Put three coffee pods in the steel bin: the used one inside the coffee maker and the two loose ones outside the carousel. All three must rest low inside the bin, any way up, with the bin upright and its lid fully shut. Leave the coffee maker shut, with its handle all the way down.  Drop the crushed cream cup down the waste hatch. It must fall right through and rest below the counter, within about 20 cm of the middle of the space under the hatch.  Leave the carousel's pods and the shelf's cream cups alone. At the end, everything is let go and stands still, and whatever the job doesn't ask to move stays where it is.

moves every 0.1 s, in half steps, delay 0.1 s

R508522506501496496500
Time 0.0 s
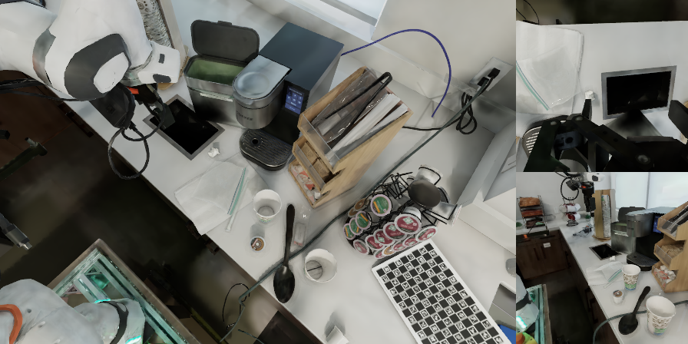C563 R429630360487598513429482568084e389563241

R513542511500494492500
R527582521500488485500
R537612527500482479500
R545638533499478475500
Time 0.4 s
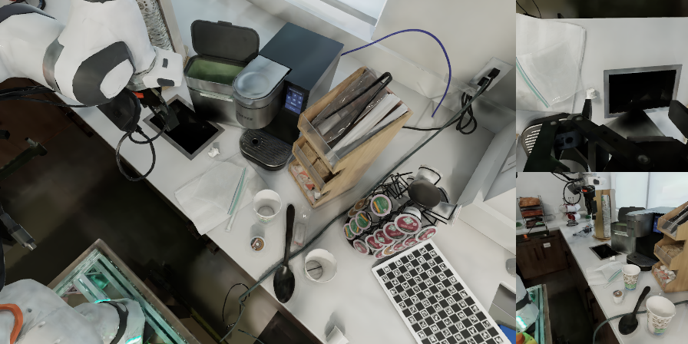C563 R431637361491599513427484566084e390563242

R550650536500476471500
R550650538499478473500
R548644538500478477500
R546636537501482481500
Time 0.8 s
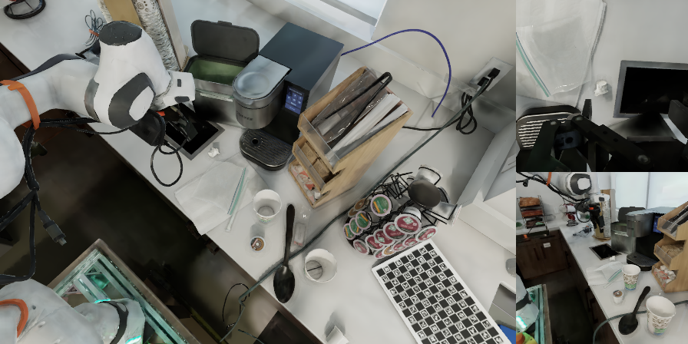C563 R438659367503599513419495559084e395564250

R546628539500484485500
R546622537501488487500
R546616539500492492500
R544604537500496494500
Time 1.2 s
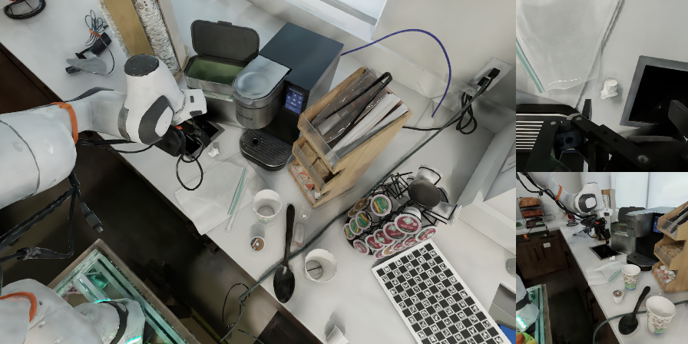C563 R443679372509599513415501552084e401566261

R541594536
R535570534
R532552531
R524528524
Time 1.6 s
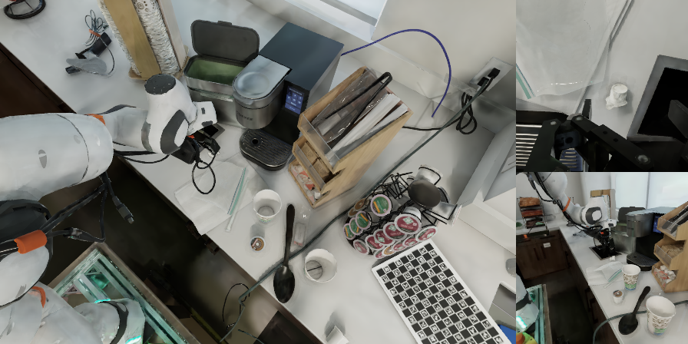C563 R448694375510599513414502550084e408570270

R518510520
R515498515
R513494511
R513494509
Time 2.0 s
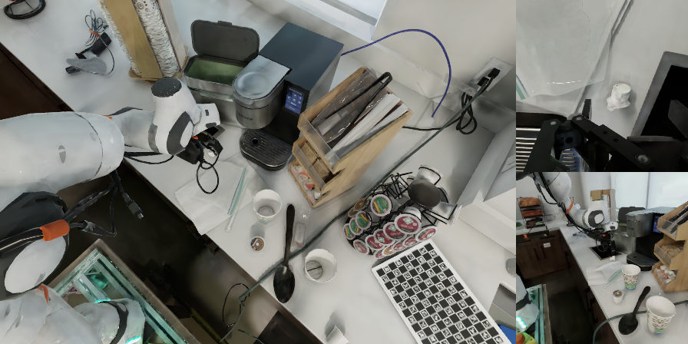C563 R449697377510599513414502550084e410572273

R510494507
R510496505
R507498504
R502502501
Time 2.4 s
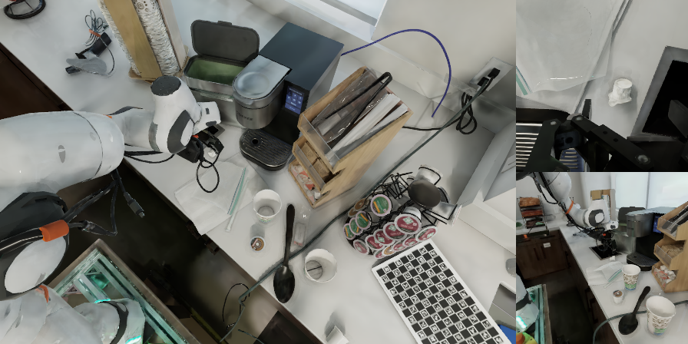C563 R450696377511598514414502551084e410572273

hold
hold
hold
hold
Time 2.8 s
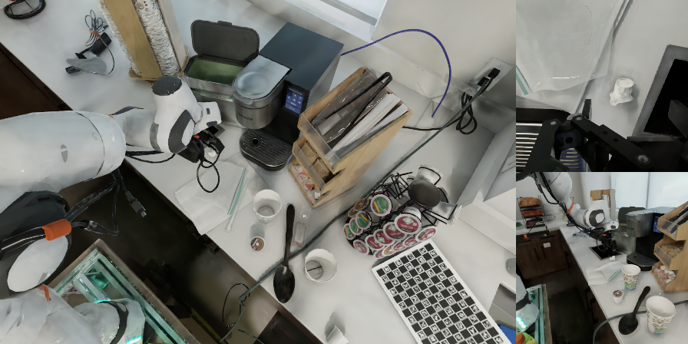C563 R450696378511598513414503552084e411573273

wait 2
R503520503
R506542507
R510564512
R511578518
R512574520
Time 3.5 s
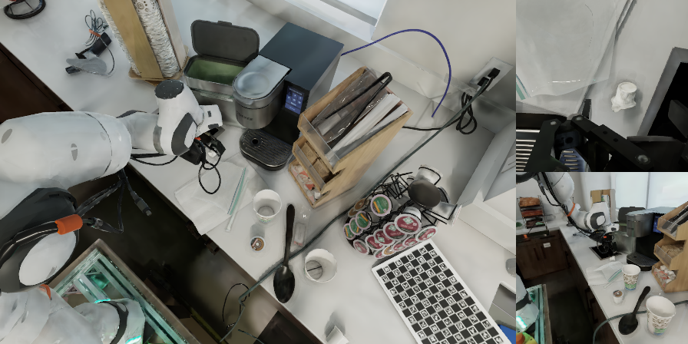C563 R451701378511599513414503552084e412574276

R510566520
R507540517
R504520513
R501504512
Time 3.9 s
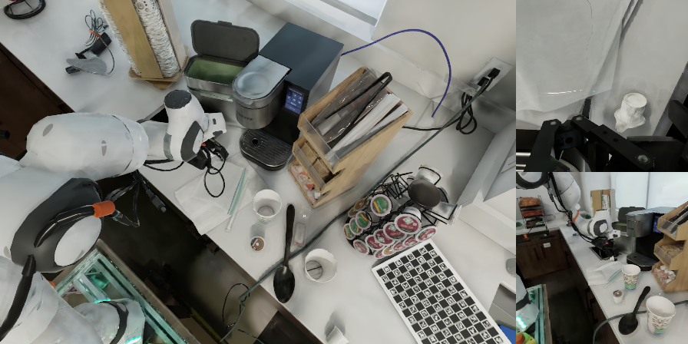C563 R452711379511599512414503552084e416578281

R500496508
R500496506502500499460
R501498502502500499460
R500500500502500499460
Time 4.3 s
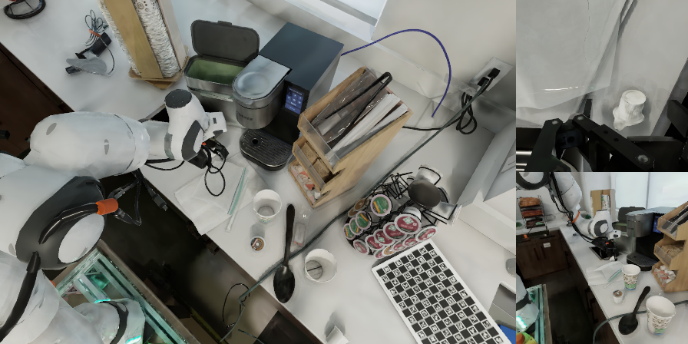C563 R452711380511599513414503552077e416579282

R499500498500500500460
R499502496500500500460
R499502496500500500460
R499502496500500500460
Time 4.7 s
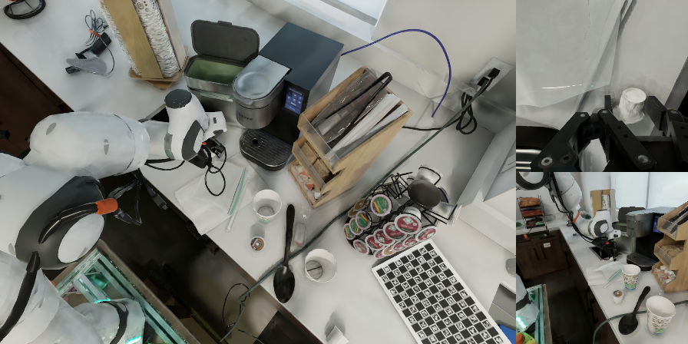C563 R453711381511598513414503552038e416579282

R499502496500500500467
R497502497500500500472
R497502497500500500472
R497502497500500500472
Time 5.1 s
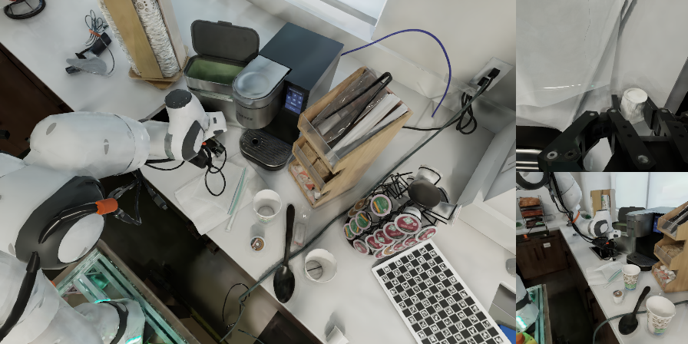C563 R453711381511598514414503552028e416579282

R499502496
R499502496
R499502496
R499500496
R499500496
R499500496
R499500496
R499500496
R499500496
R499500496
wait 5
R494472500
R489444497500502500490
R473422508501510502490
R457404518501516504490
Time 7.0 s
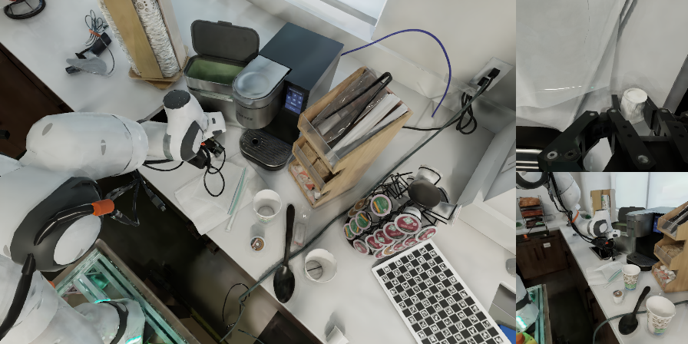C563 R452709380512598514415503552028e415578281

R428414546502528506490
R406432571504536507490
R388460596504540507490
R384482612504542507490
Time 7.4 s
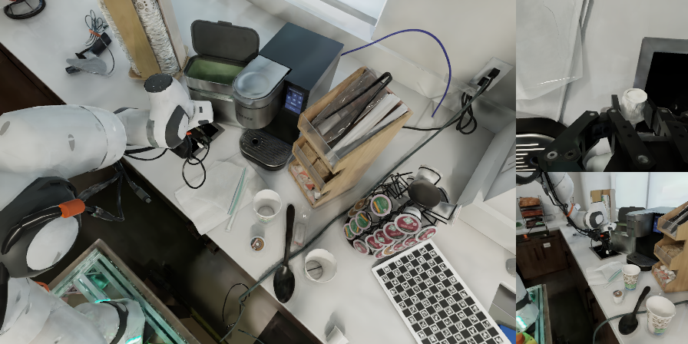C563 R442699385513598514422501563028e410575279

R389500621502542508490
R399516629502542506490
R422542622502538506490
R441564615501534504490
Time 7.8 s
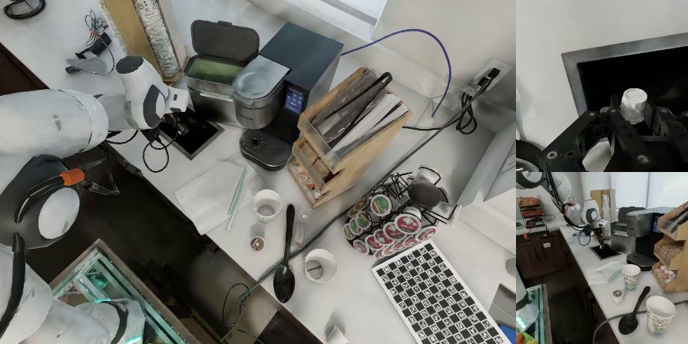C563 R423698398512598514437497578028e405579286

R472586593499524502490
R496600574499516502490
R513602561500510500490
R520598555
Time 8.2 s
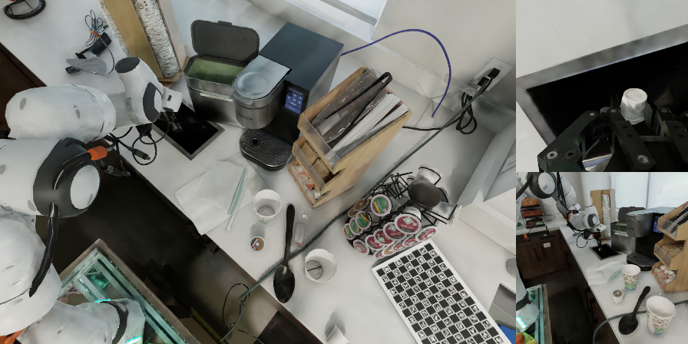C563 R416711407512599511447497585028e404588297

R518580549
R511562547
R506534542504500501514
R503512539504500501508
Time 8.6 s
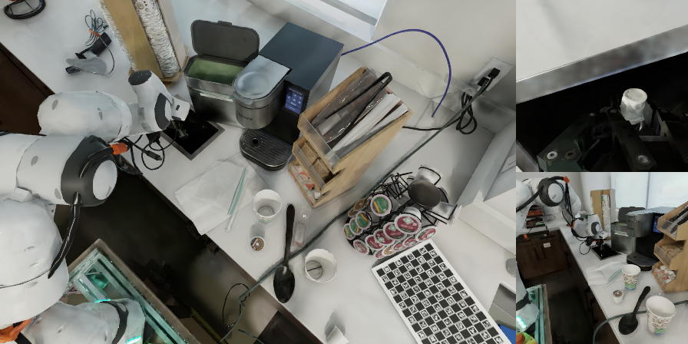C563 R418724409513599510448498586028e406595304

R502498537504500501508
R503492532
R502494530
R501496527
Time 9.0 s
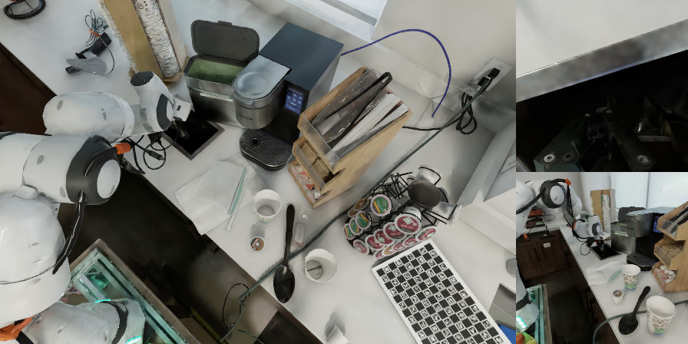C563 R419725411513599511448497586036e406597305

R500498523
R500502515
R498504509
hold
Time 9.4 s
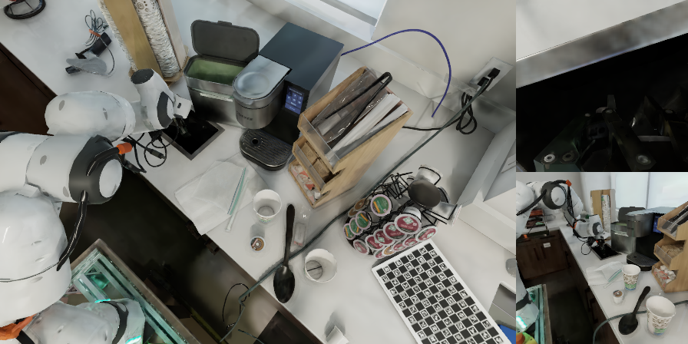C563 R419724414513598512448496586036e406598306

hold
R499498496
R499496496498500501521
R498496494498500501521
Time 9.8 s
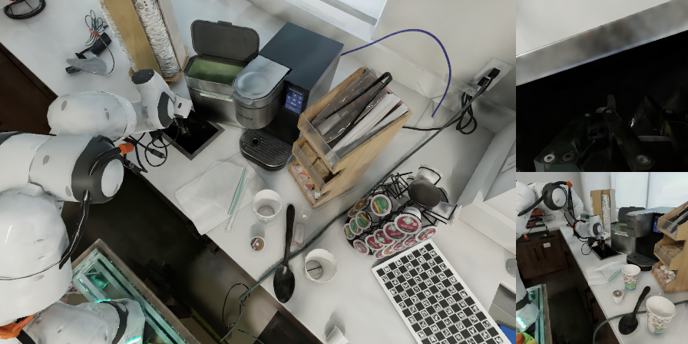C563 R419725415513598513448496586037e406599306

R498496494498500501518
R498496494498500501509
R498496494
R499496496
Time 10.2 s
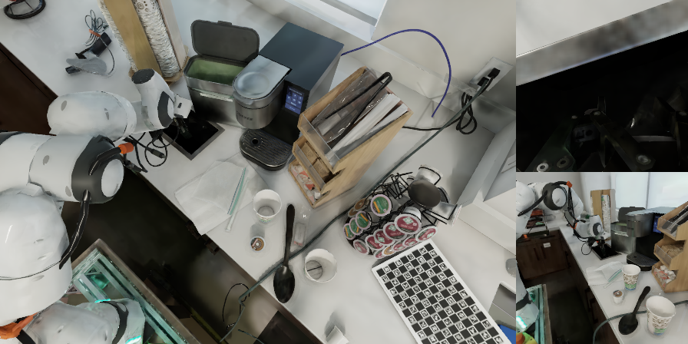C563 R419725414513598512449496586056e406599306

R499496496
R499496496
R499496498
R499496498
R499496498
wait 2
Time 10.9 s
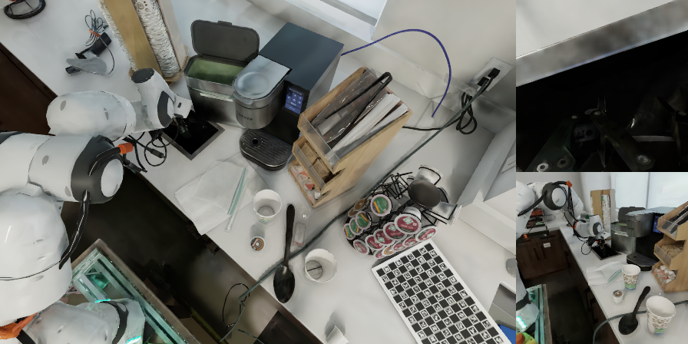C563 R419724414512599512449496586056e406599306

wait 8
R496476495
R493450491
R492412486
R490382478502498499500
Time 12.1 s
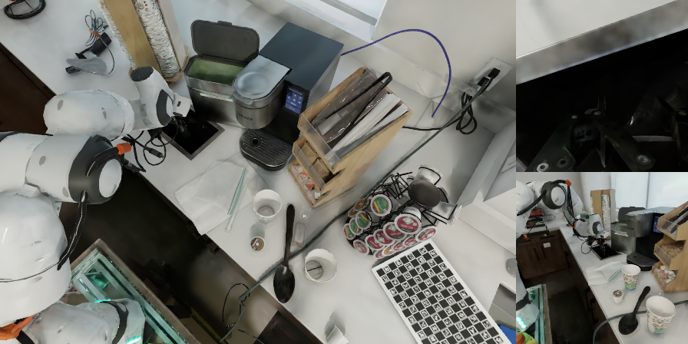C563 R418721414512599512449496586056e406597305

R503364460505494495494
R520358440506492492494
R546364414511488487485
R567372398514484484490
